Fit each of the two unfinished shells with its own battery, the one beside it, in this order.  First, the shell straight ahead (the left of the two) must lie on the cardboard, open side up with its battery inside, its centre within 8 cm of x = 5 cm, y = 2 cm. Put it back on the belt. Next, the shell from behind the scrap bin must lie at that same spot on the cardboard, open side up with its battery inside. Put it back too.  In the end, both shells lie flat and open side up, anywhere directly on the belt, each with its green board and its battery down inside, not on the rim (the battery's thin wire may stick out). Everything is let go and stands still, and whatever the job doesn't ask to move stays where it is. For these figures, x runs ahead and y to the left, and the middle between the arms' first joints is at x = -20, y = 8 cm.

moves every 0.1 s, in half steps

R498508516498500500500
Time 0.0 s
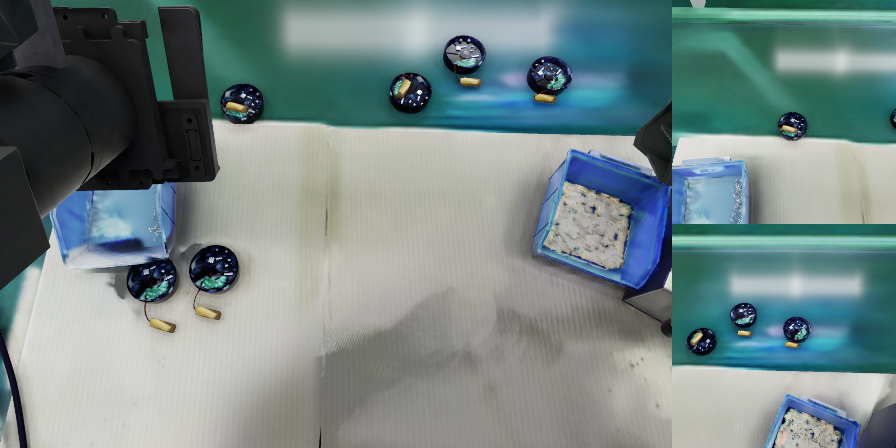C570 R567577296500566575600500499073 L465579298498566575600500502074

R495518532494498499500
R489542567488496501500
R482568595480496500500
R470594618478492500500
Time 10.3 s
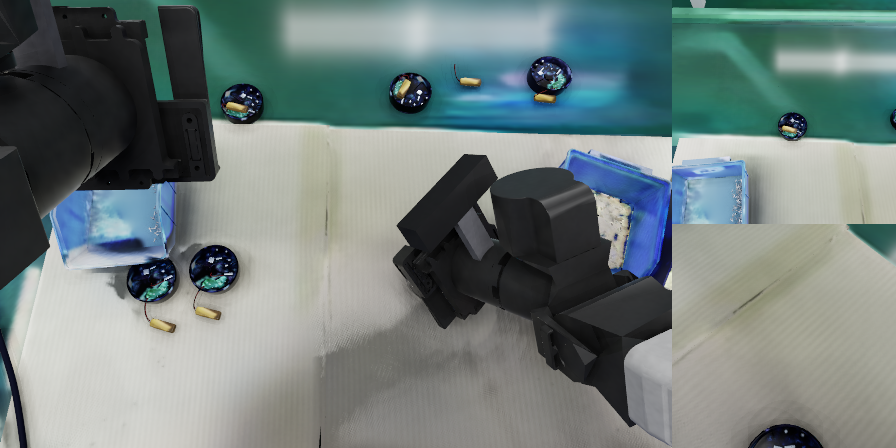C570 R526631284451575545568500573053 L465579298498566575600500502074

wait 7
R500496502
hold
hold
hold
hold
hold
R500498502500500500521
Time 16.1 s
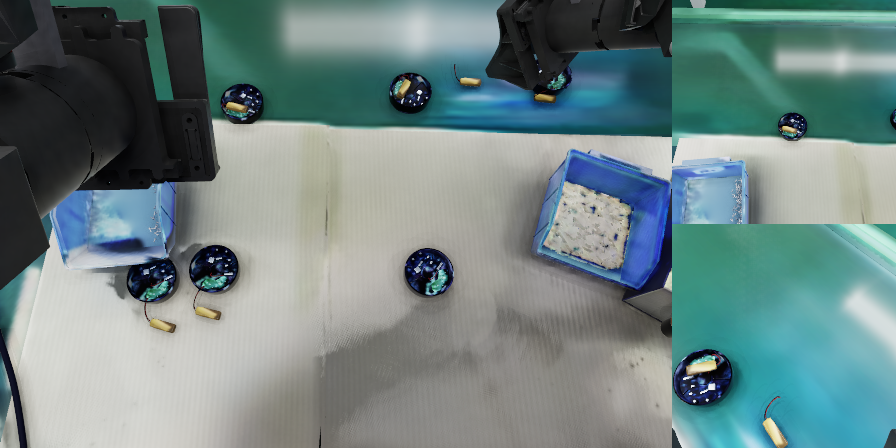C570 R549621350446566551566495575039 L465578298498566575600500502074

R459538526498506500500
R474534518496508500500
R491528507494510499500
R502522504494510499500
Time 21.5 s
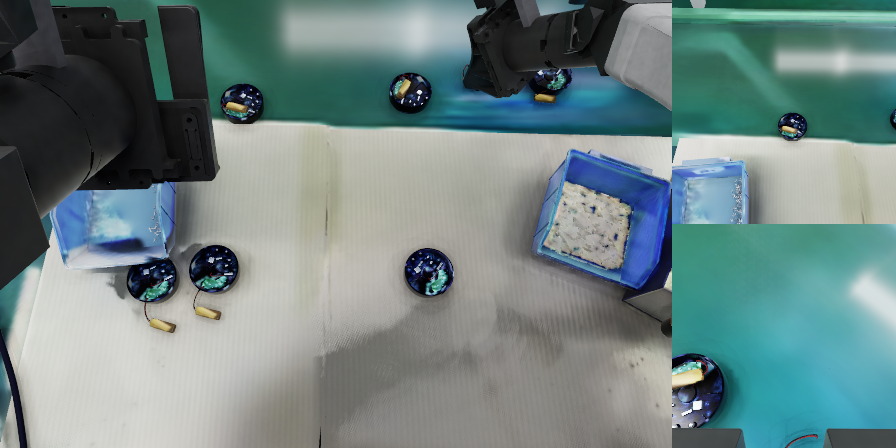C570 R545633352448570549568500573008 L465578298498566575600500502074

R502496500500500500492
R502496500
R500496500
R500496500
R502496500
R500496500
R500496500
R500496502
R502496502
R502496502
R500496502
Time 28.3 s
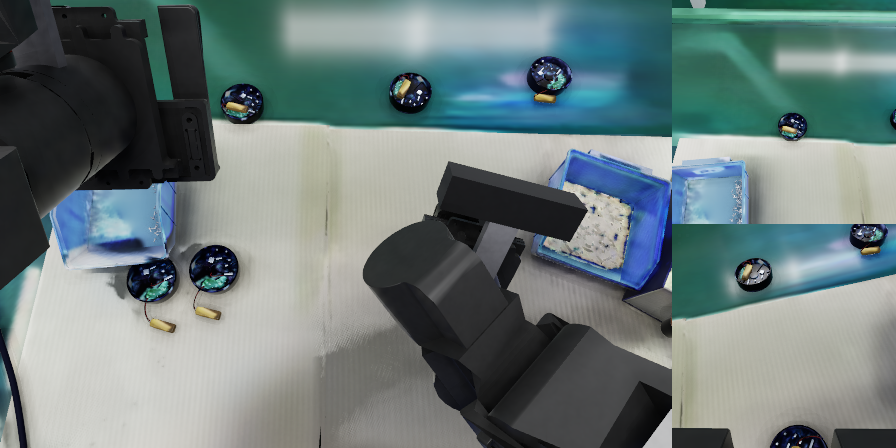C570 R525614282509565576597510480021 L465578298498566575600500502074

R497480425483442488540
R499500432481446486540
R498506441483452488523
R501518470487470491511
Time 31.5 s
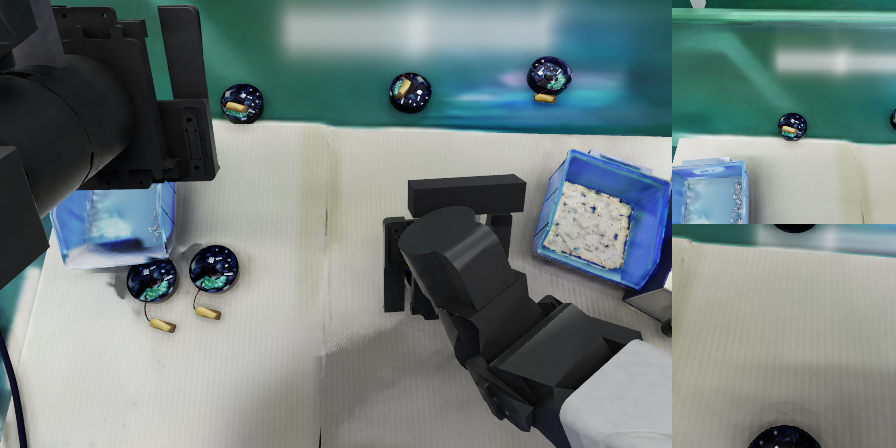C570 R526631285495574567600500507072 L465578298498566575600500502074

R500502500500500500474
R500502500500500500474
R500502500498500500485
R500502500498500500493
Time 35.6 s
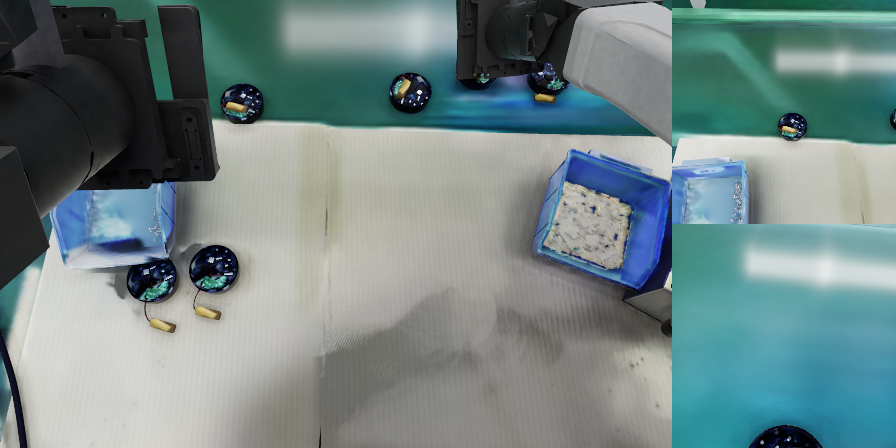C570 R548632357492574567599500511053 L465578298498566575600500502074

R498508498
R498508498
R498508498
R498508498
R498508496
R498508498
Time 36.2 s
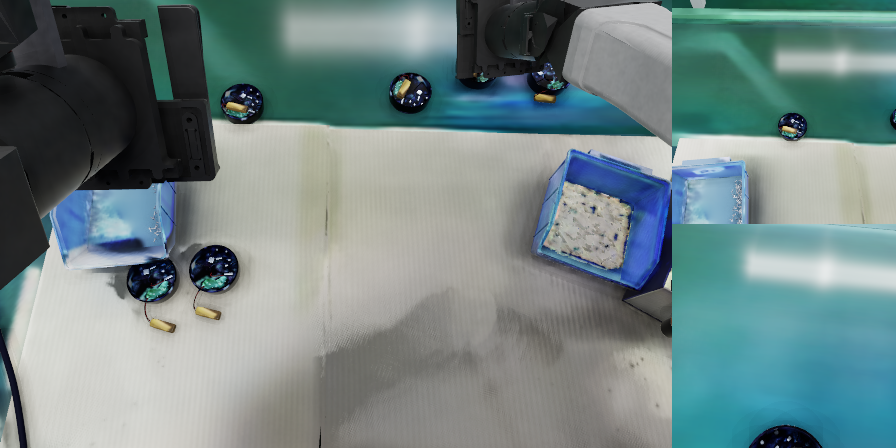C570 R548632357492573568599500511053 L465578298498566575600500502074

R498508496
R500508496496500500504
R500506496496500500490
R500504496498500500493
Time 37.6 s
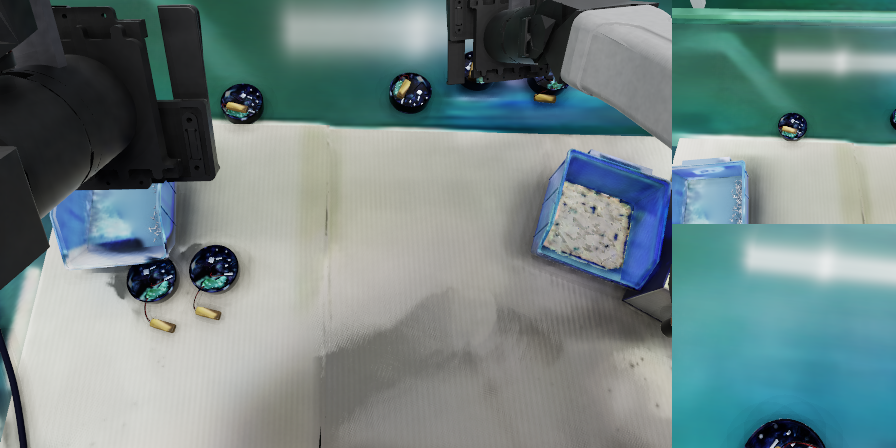C570 R548633356492575566599500511074 L465578298498566575600500502074

R499494506
R499494506
R499462510508500501500
R499430514514500501500
R503398512520502502500
R505364513526502503500
R527356495524510502500
R549366475518518502500
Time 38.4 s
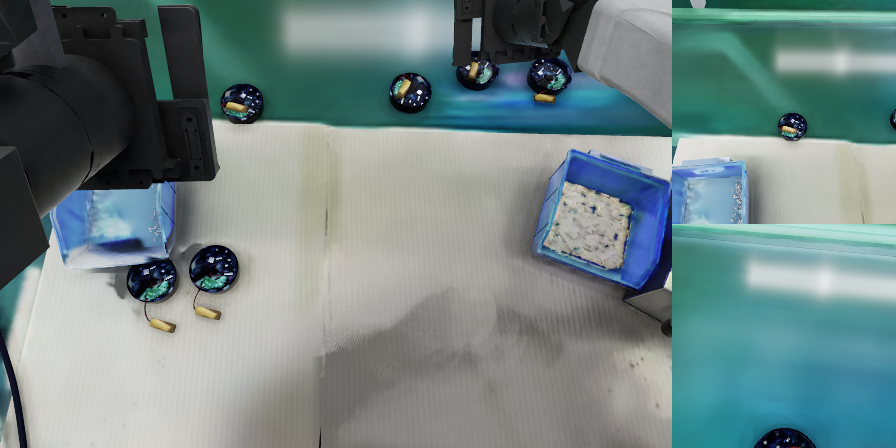C570 R549622357492570571599500511074 L465578298498566575600500502074

R578414443504530502500
R600466422492538501500
R606500408484542500500
R598508405482542500500
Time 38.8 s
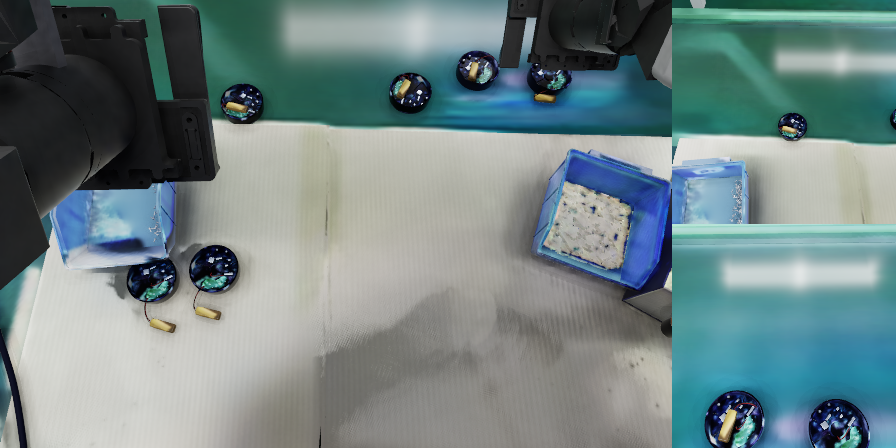C570 R562619347503573568600500496074 L465578298498566575600500502074

R572492423490534499500
R554476441496528500500
R532472481504520500500
R521476512508514499500
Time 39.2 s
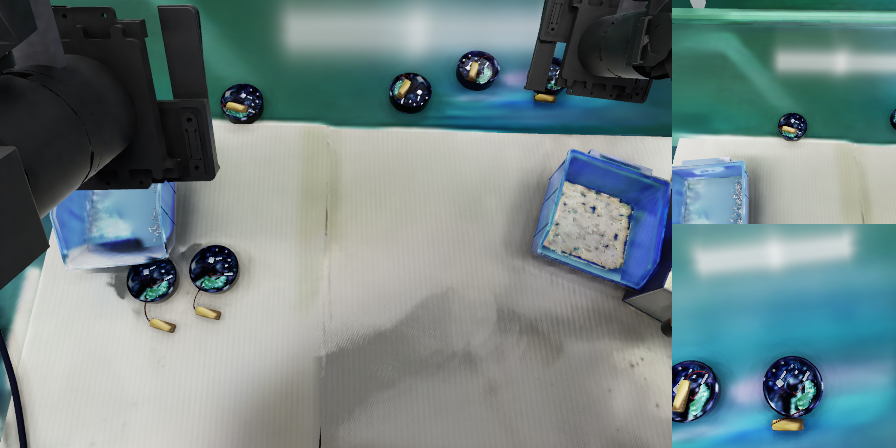C570 R569620340510577563599500485074 L465578298498566575600500502074

R515478516508510499500
R511478513508508499500
R511482509506508499500
R509486507504508500500
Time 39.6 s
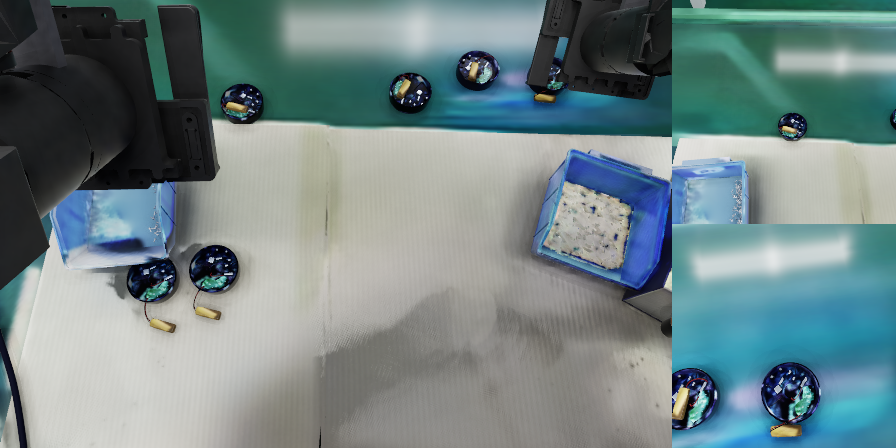C570 R570619341511576564599500484074 L465578298498566575600500502074

R510486505504506500500
R509486507504506498500
R510488505504506498500
R508488505
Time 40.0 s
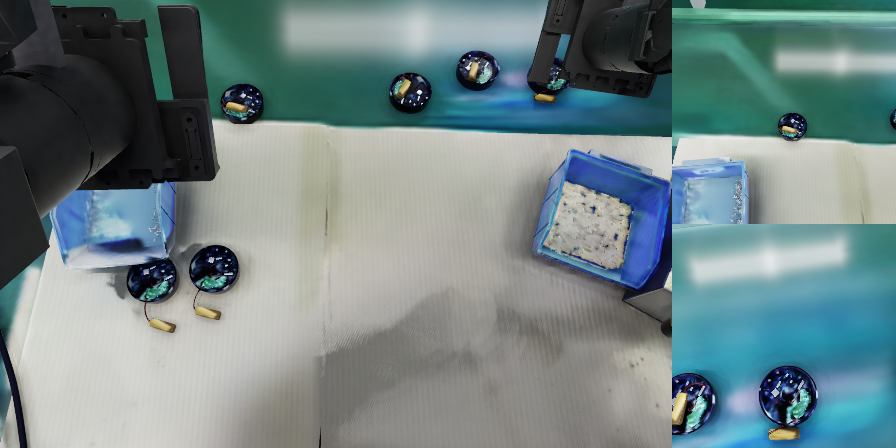C570 R570619342512575565598500482074 L465578298498566575600500502074

R506492503
R504492500
R502494500
R500494500
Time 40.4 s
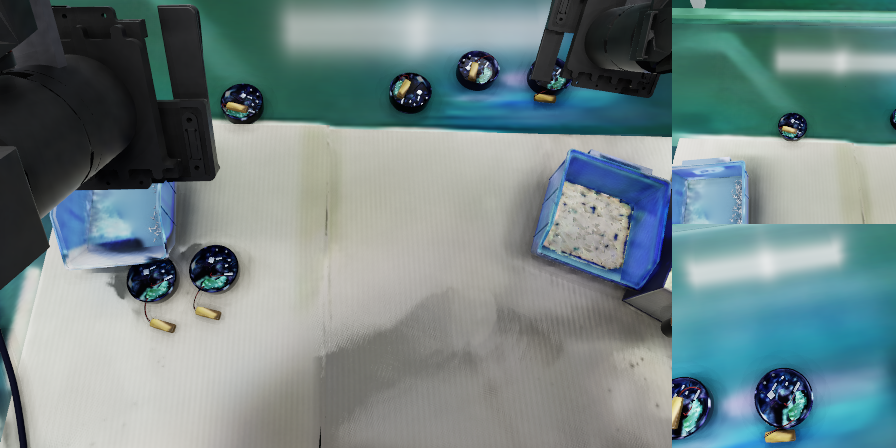C570 R571618342513575565598500480074 L465578298498566575600500502074

R498494500
R498496500
R498494500
R498496500
R498496500
R498496500
R498496500
R498496500
R498496500
R498496500
R498496500
R498496500
R498496500
R501496512
R504496524504498500500
R505502547508498501500
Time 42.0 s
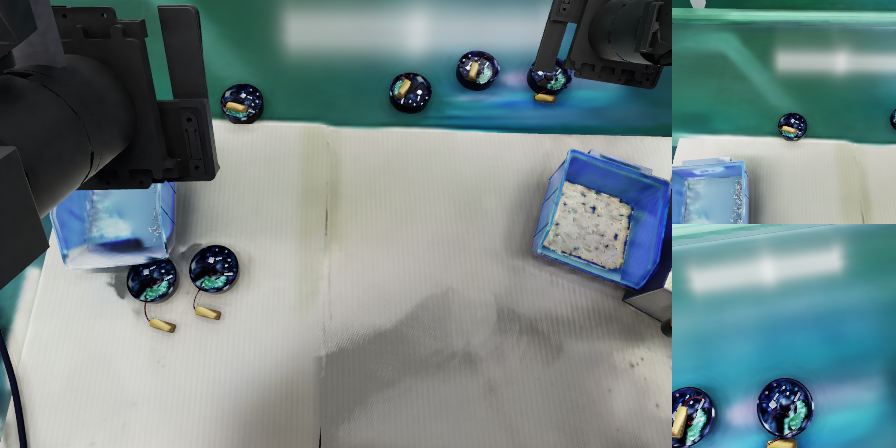C570 R571615345513572568598500480074 L465578298498566575600500502074

R510524559506498501500
R512556561502500500500
R513588552494498501500
R509604527486498501500
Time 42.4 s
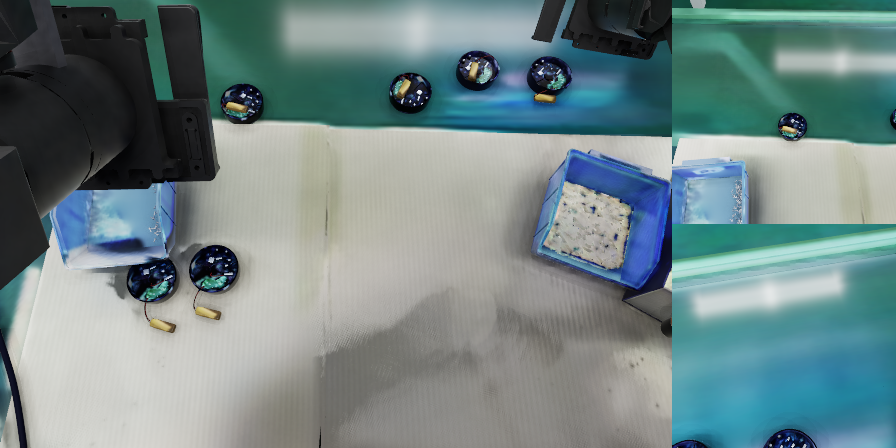C570 R573616355514567573598502480074 L465578298498566575600500502074

R507602511484498500500
R504592500484498500500
R502584498484496500500
R502574496486496501500
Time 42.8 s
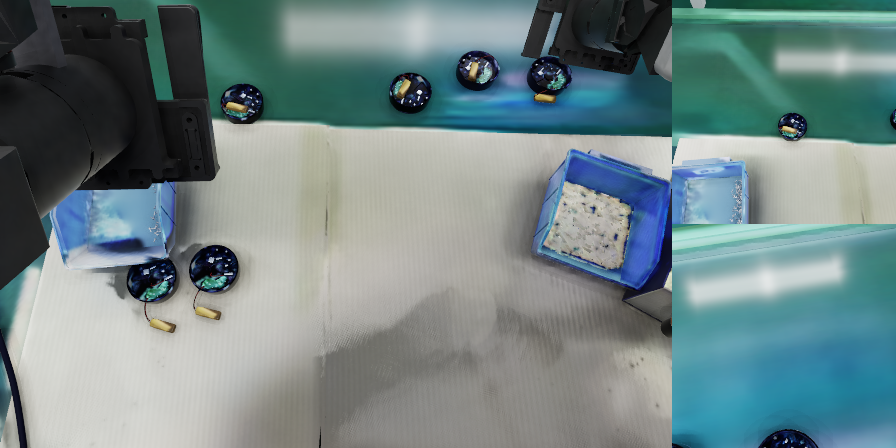C570 R573624355514571569598501479074 L465578298498566575600500502074

R502568496486496501500
R502560496488496501500
R502554496490496501500
R503550494490498501500
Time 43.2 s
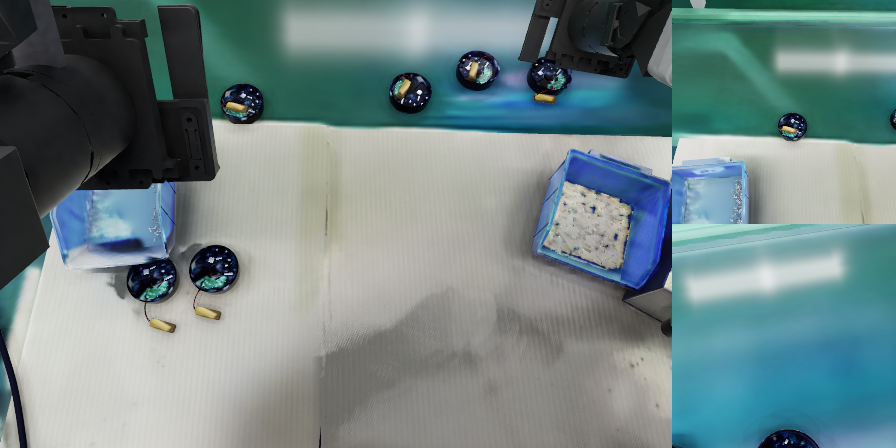C570 R573626356514571569598500479074 L465578298498566575600500502074

R503550494490498501500
R503550494490498501500
R503550494490496501500
R503544492490498501500
R503526494494498499500
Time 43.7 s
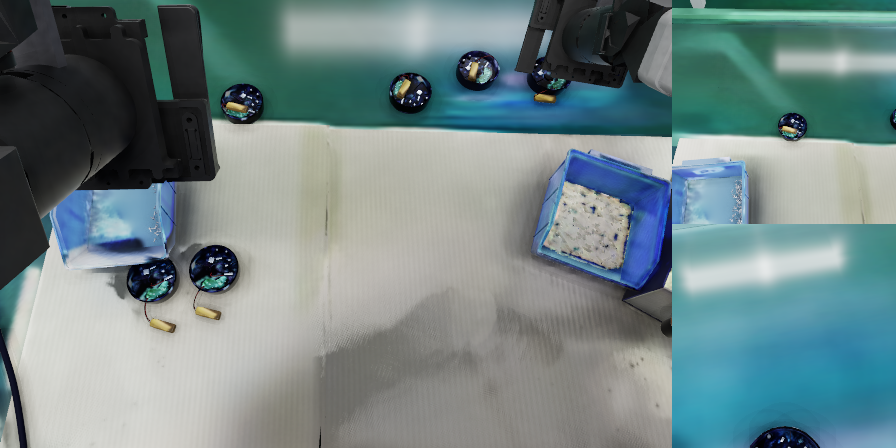C570 R574632355514574566598500479074 L465578298498566575600500502074

R500508498
hold
hold
R498498500500498500472
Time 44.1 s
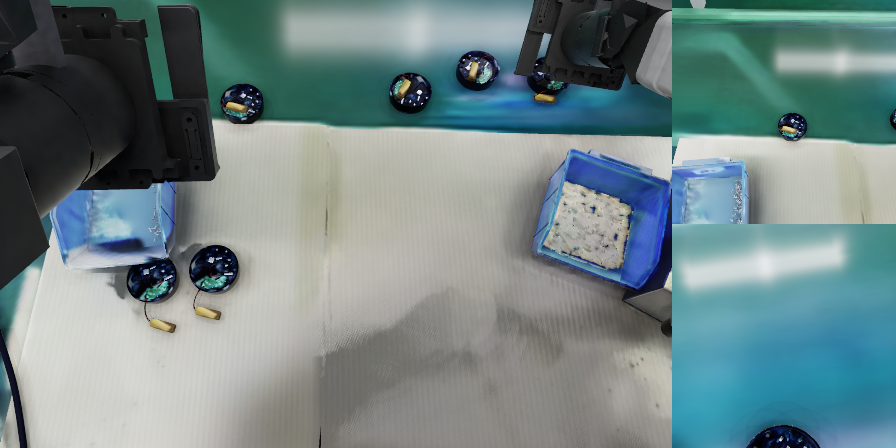C570 R574633355514574565598499480067 L465578298498566575600500502074

R498498500500500500472
R498498500500500500486
R500498500500500500493
R500498500500500500493
R500498500500500500493
R499468506506500501490
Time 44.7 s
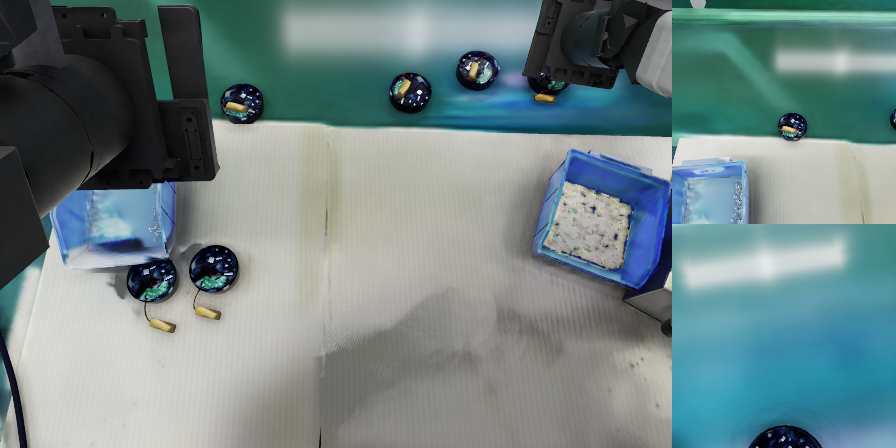C570 R573633355513574565598500480054 L465578298498566575600500502074

R501440510512500501490
R491406511518498500490
R481376512524496500490
R448364497526492501490
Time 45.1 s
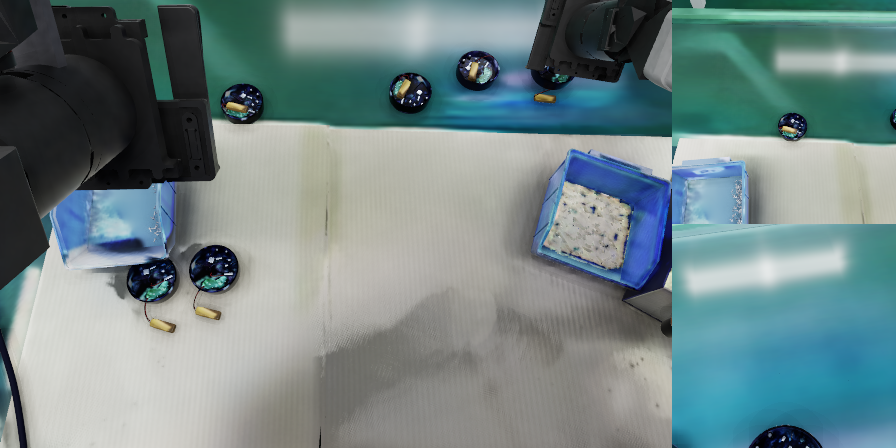C570 R573626356513572568598500481053 L465578298498566575600500502074

R420370478524488500490
R384412438516482502490
R362458410506478503490
R361490378498478502490
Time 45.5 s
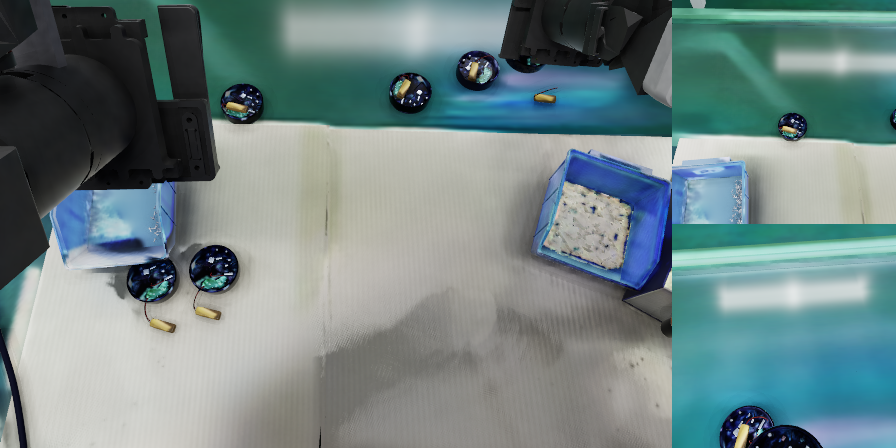C570 R555614347503566575600502494053 L465578298498566575600500502074

R369498362498478502490
R381492345502480502490
R392482336506480505490
R410482332508480505490
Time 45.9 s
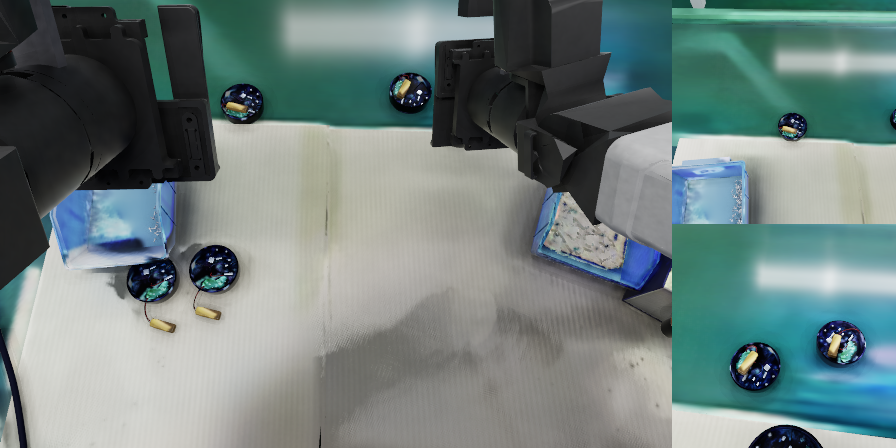C570 R533615322490568573599503511053 L465578298498566575600500502074

R428486334509482507490
R451498346510484505490
R466508356508486505490
R483522384504490502490
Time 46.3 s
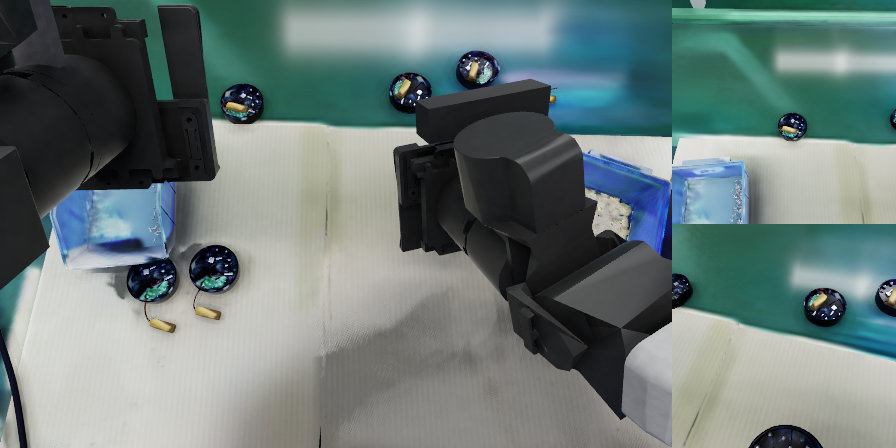C570 R523615297478564573597504525053 L465578298498566575600500502074

R494532403500494502490
R505550434492500497490
R511564453487502493490
R515568469485504488490
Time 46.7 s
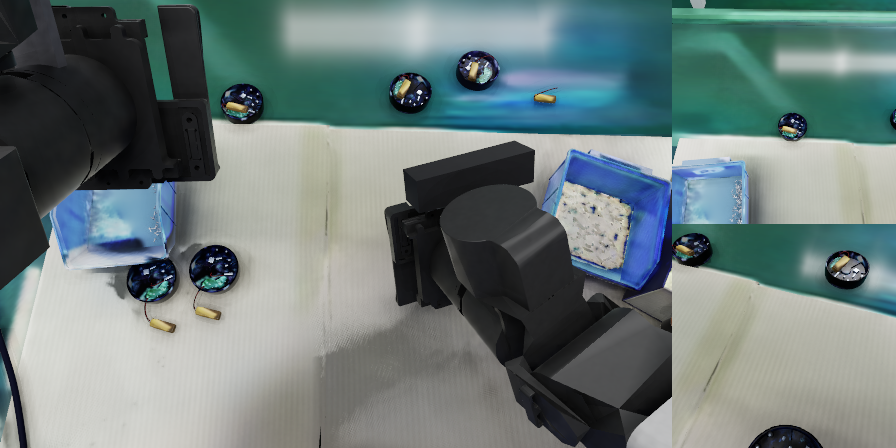C570 R522621287476567570596504529053 L465578298498566575600500502074

R517576472481504486490
R524566476483508488490
R528548483489510491490
R523528488494510495490
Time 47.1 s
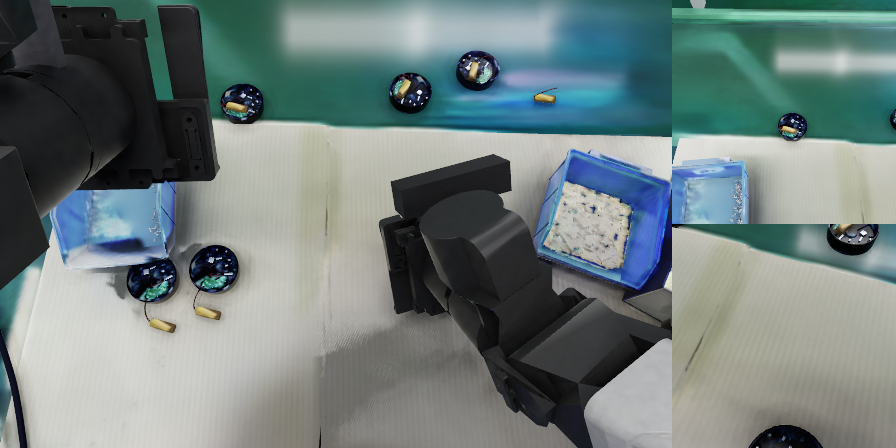C570 R523628286480573565596501528053 L465578298498566575600500502074

R519522488496508496490
R517520488496506496490
R517520488496506496490
R517518488496506496490
R517518488498506496490
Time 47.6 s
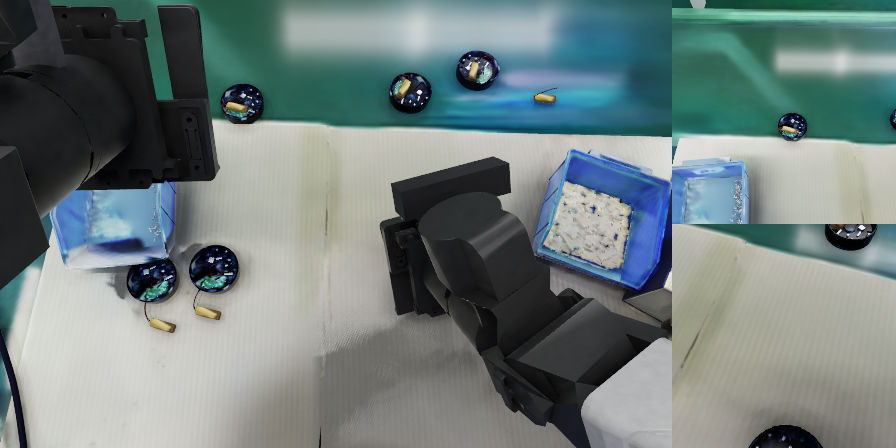C570 R524629285481574565596501528053 L465578298498566575600500502074

R515514489498506498490
R511510493
hold
hold
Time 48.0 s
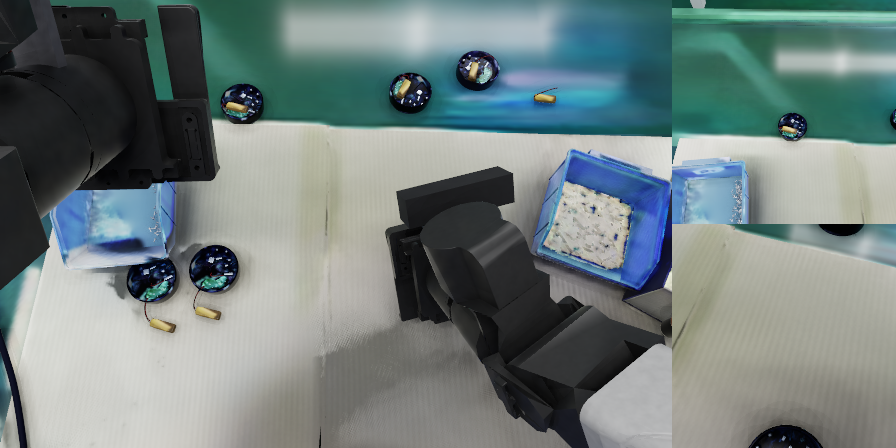C570 R525631284483575564597500526053 L465578298498566575600500502074

hold
hold
R500498500500500500521
R498498500500500500521
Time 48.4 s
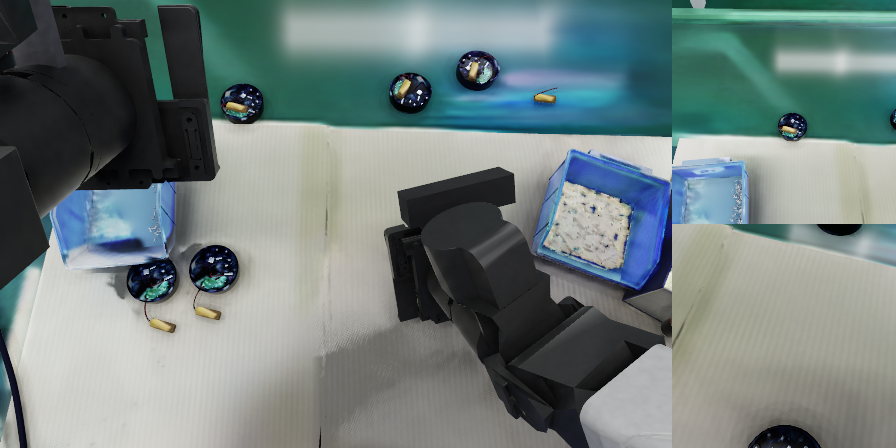C570 R525631284483575564597500525067 L465578298498566575600500502074

R498498500500500500516
hold
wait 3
R495474506508498505500
R491452511513498509500
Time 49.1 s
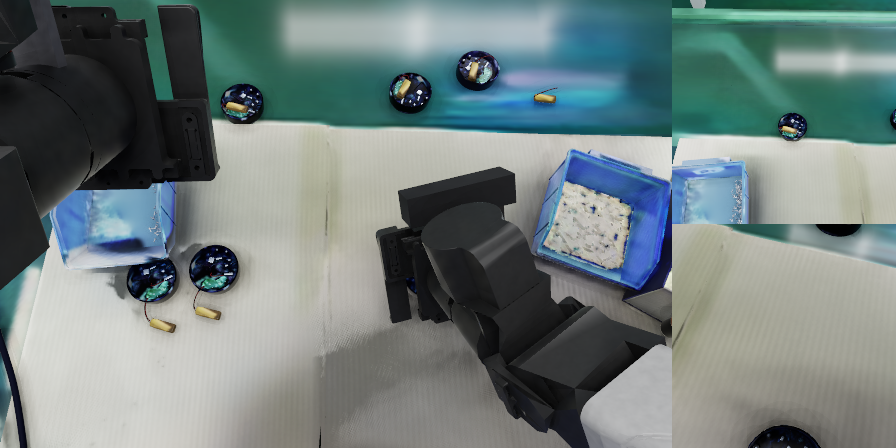C570 R525630284483574565597500525074 L465578298498566575600500502074

R488422521521502514500
R489406527524504519500
R499418552513522513500
R506430581501540510500
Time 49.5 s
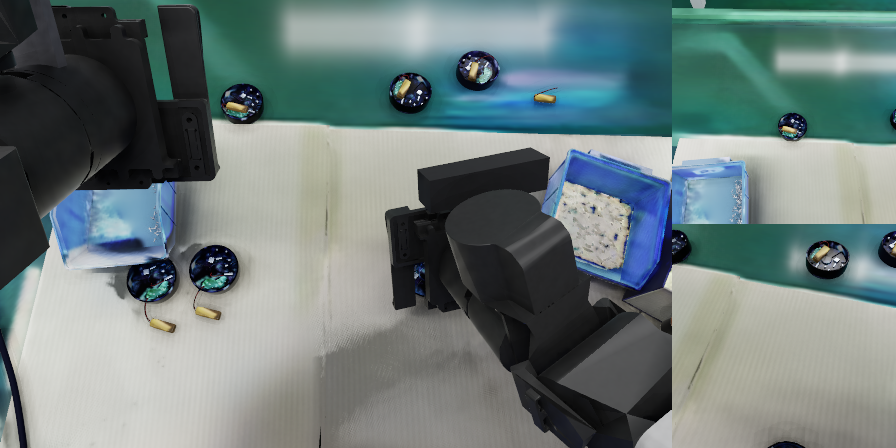C570 R525619288483568571598504520074 L465578298498566575600500502074

R520454623489566507500
R534480646481586504500
R558492661486602503465
R573488670496612504465
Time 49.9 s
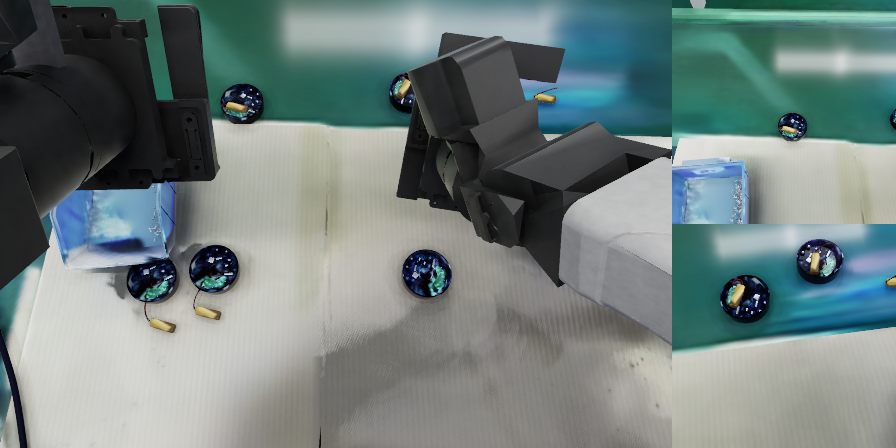C570 R532618309515578560597500477048 L465578298498566575600500502074

R592478666510614501480
R603476659518614498500
R608482629525602494500
R605488611529590491500
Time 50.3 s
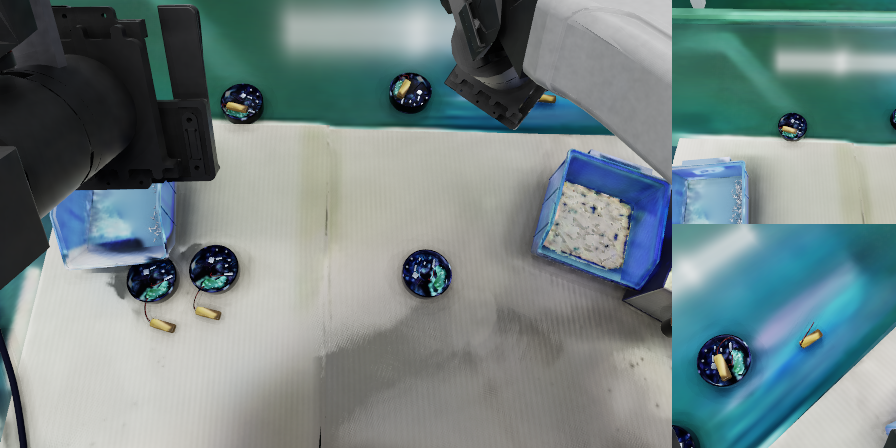C570 R548616332549576543570496428039 L465578298498566575600500502074

R583492577525568490500
R561494558523550492500
R533510529515530495500
R517528510504516496500
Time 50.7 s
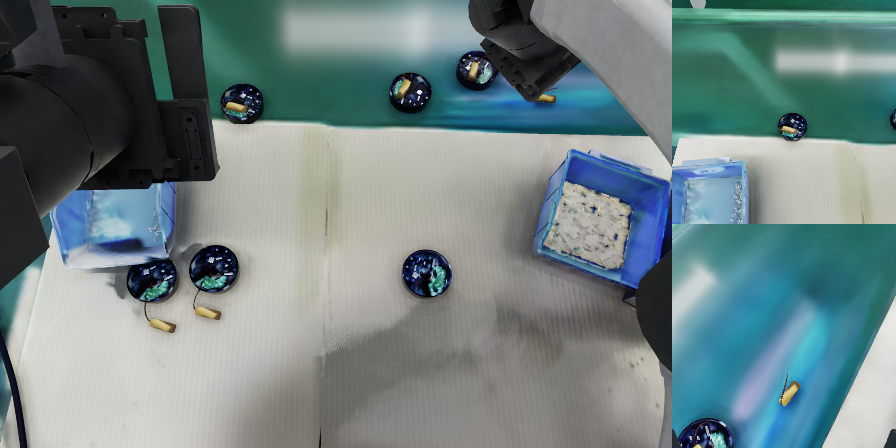C570 R558615339562570536549501413039 L465578298498566575600500502074

R508530501500508498500
R506528501
R504524498
R504524498
